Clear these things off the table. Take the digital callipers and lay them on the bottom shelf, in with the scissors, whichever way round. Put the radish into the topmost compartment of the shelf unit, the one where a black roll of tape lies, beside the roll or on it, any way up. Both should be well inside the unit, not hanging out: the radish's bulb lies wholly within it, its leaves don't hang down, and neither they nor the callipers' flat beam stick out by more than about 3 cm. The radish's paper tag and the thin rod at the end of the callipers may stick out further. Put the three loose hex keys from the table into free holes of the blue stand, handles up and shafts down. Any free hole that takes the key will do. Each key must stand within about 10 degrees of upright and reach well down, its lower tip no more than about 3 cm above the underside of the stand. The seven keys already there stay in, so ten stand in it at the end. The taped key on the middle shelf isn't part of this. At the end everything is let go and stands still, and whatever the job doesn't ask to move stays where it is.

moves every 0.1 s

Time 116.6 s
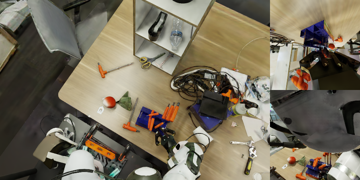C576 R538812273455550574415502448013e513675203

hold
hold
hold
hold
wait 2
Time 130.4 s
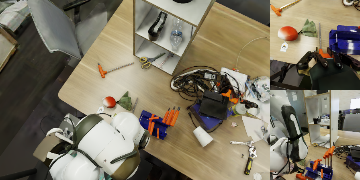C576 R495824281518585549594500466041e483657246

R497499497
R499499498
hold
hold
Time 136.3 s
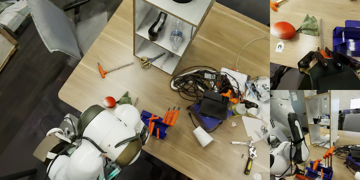C576 R495832283517586549595500467026e484664255

R502506500
R501505499
R500503500
hold
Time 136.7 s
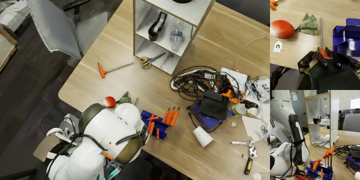C576 R495834283517585549595500467026e484665256

hold
hold
R500499501500500500473
R500499501500500500473
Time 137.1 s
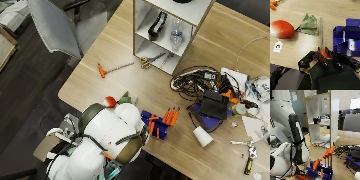C576 R495834283517585549595500467020e484665256

R500500500499500500477
R499499499499500500483
R499499499499500500483
R499499499499500500483
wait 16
R498494497
R497489494
R497484492
R496479490
R496474490
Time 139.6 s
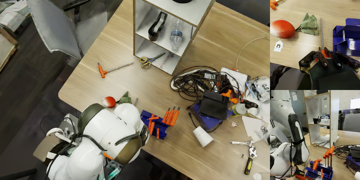C576 R495833282517586549595500468017e483664256

R497470491
R498467493e475471480
R499466493e474470479
R498466494
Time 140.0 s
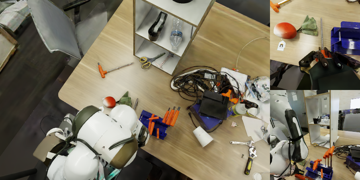C576 R495828281517586549595500467017e480660253

R496466496
R497463496
R498459495
R498451496500498499490
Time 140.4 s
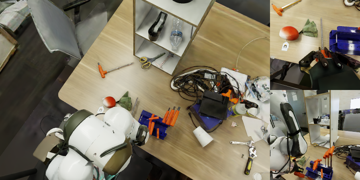C576 R495822281516586549595500468017e475654249

R498444497500496498490
R499440502501487493490
R499438506502479488490
R500444509502468483490
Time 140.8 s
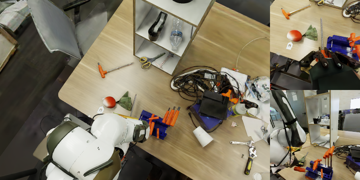C576 R496810284514584552598496481017e468647239

R501451511502460479490
R503461511502454476490
R505470511501451475490
R508475510502450474490
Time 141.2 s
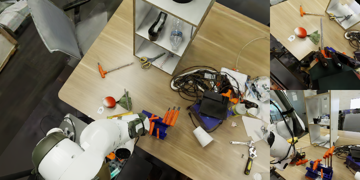C576 R497800289505582558594477525017e462643232

R511478510503449475490
R519476506506450474490
R526473503508450474490
R534467495511451474490
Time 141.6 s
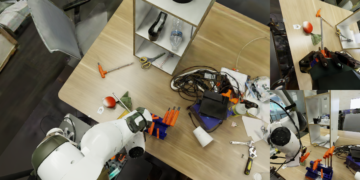C576 R500796291490580559561458567017e462642229

R539462489513451475490
R546454480516452475490
R551448474519452476490
R558442464522453476490
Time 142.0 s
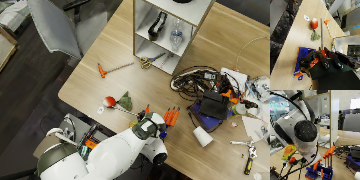C576 R511786286475575561512440579017e464641222

R563438458525454477490
R564439455526455475490
R562442455527456473490
R557452459527457471490
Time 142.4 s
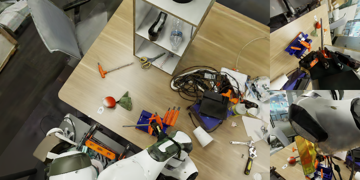C576 R528768272462567564465426557017e467641216

R552460463527458469490
R546468468528460467490
R542472470529461465490
R537475473530463463490
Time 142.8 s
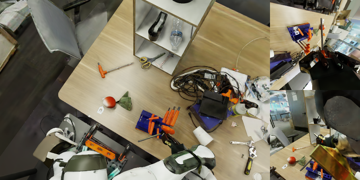C576 R540759262457563565428433517017e474644216

R533477474530464461490
R529479478530465461490
R526480481531466460490
R518486494529467462490
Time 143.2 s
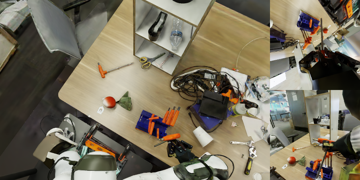C576 R546755255456560567411463474017e478645216

R512493505528468463490
R499506525520477473490
R489516542514486483490
R489525543510493489490
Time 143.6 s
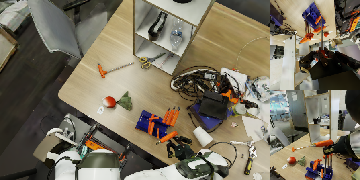C576 R544758260453559566414487450017e481647217

R492532537507497491490
R498531522506500492490
R505527511506501493490e512506499
R509515506506502493490e508504495
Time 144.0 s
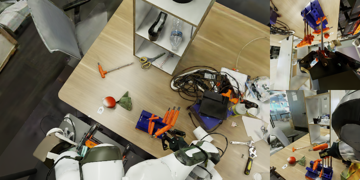C576 R541769266451559565416489447017e484649221

R510505504506502494490
R511497504506503493490
R512493505506503493490
R511492506506502493490
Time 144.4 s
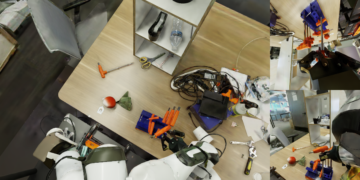C576 R541771266452558565415489448017e486650220

R511492506506502493490
R508492504505502494490
R505493502503501496490
R502494501502501497490
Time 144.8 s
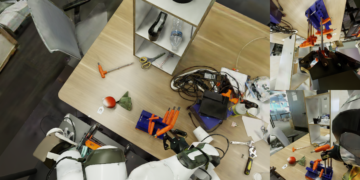C576 R544770267456558569414496449017e485649219

R499497501
R497499501
R496501500
R497502500
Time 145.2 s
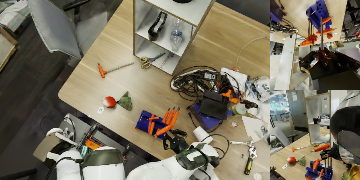C576 R543769268457558569414497449017e484649219

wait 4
R502503500500500501490
R503506500501500502490
R503508500
R503509500
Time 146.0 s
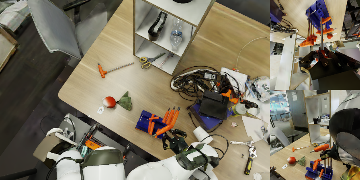C576 R543769268457557570414497449017e485649219

R503509499
R503508499
R504507499
R504507499
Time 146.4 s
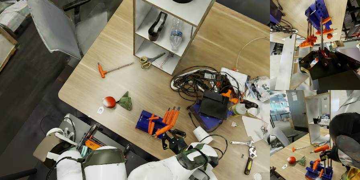C576 R543771268457557570414496449017e485649219

R504507499
R504507499
R504508499
R504508499
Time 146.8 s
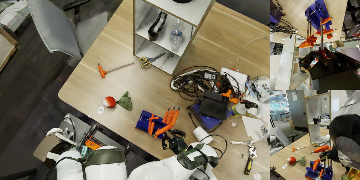C576 R542771268456557570414496449017e486650219

R504509499
R504508499
R504508499
R505507499
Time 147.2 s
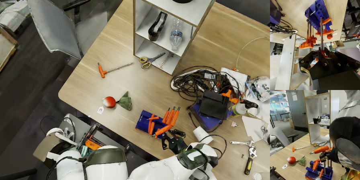C576 R542772268456557570414496449017e486650219

R505506499
R505506499
R505505499
R505505499
R504503500
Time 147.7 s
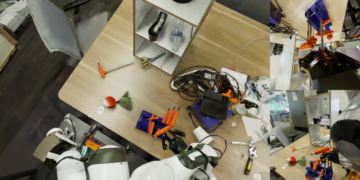C576 R543773267456557570414496449017e487651220

R503501500
hold
R500498501
R500497501
